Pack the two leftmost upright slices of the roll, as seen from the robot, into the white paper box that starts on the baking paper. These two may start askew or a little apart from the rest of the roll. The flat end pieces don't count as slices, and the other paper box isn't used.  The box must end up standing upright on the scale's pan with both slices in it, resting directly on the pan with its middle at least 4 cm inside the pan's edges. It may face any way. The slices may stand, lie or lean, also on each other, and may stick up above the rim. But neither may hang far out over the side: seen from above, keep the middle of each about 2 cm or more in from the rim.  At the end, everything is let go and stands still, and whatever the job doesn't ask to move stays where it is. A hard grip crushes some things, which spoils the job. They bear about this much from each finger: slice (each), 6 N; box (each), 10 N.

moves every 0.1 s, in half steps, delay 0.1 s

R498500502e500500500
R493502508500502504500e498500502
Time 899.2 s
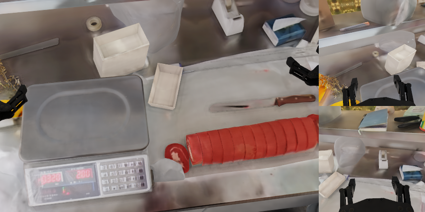C565 R579638348461526588592503540072e582666227 L419641329515527595599500485073e425659197

R487506515500502506500e496500504
R478514523497502510500e494500506
R470516528495504512500e492502507
R462522532493504514500e489502509
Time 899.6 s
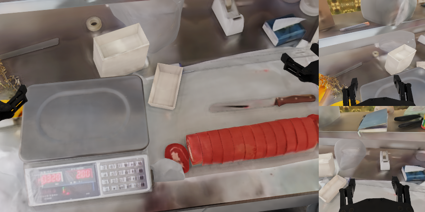C565 R576640351462525589592508537072e581666228 L419641329515527595599500485073e425659197

R454528533493504516500e487502509
R448538535491504515500e485502509
R440546532487504515500e485502511
R434552530483504515500e485500513
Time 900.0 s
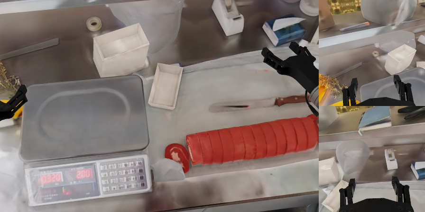C565 R567646358463526589592520533072e579667229 L419641329515527595599500485073e425659197

R428558523479504515500e485500513
R423564517477504513500e483500513
R417570511477502509500e483500511
R414574502476502506500e483500511
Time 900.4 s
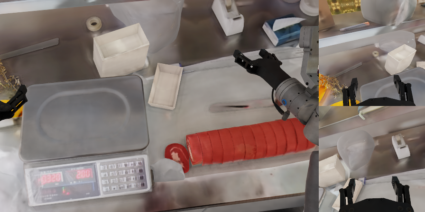C565 R553659362464536586591533525072e576667232 L419641329515527595599500485073e425659197

R414576494474500502500e483500511
R415574484474498500500e483500513
R419570479474498498500e485500511
R426566473476496494500e485498511
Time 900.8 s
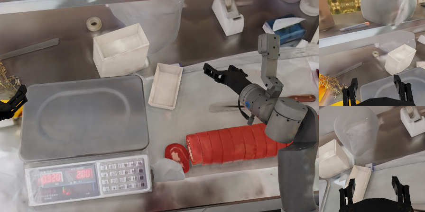C565 R537675361464551578591538517072e572667234 L419641329515527595599500485073e425659197

R434558472478496493500e487498509
R442552470480496493500e490498507
R450544473484496493500e490500505
R461536475488496495500e492500503
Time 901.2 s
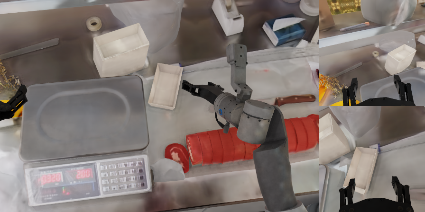C565 R525686355466564569592536513072e570666236 L419641329515527595599500485073e425659197

R471526482490496495500e494500504
R485516489494498498500e496500504
R492504497e498500502
hold
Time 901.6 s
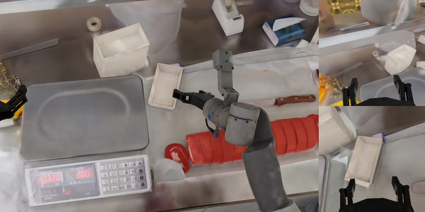C565 R520691351466569564593534513072e569666236 L419641329515527595599500485073e425659197

hold
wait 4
R495508510498508500460
R493518522496514500460
R488528533494522500466e472494528
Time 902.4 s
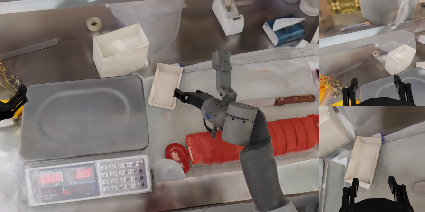C565 R519693353468569565593535509050e567666237 L419641329515527595599500485073e425659197

R489534543492530499486e471490538
R483536543492526499495
R483534539494524500500
R488532529496518500500
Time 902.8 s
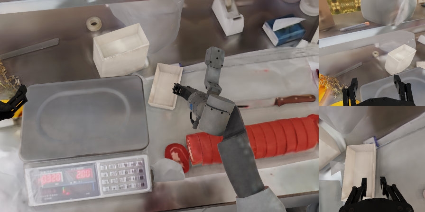C565 R517700361481573566593535489027e560664243 L419641329515527595599500485073e425659197

R491530521496510500500e510492535
R495530516e530494534
R501530514
R497532510
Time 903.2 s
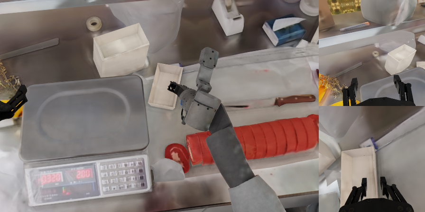C565 R515706365485574566592535481027e560663249 L419641329515527595599500485073e425659197

R495532508
R500518506e521496517
R502504502e521498515
R506498504
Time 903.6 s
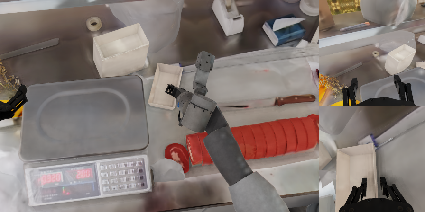C565 R513711366485574565592535481027e562662251 L419641329515527595599500485073e425659197

hold
hold
hold
hold
R502500500500502500479
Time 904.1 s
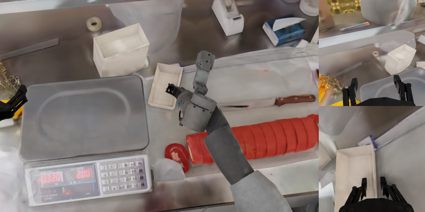C565 R514711366486574566592534482027e563662252 L419641329515527595599500485073e425659197

R502500500500502500479
R500500500500500500488
hold
hold
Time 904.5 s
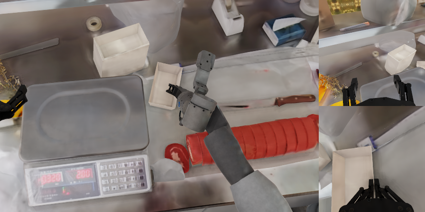C565 R514711366486574566592534481001e563662252 L419641329515527595599500485073e425659197

hold
hold
R502482496500496500500
R506462494500492498500
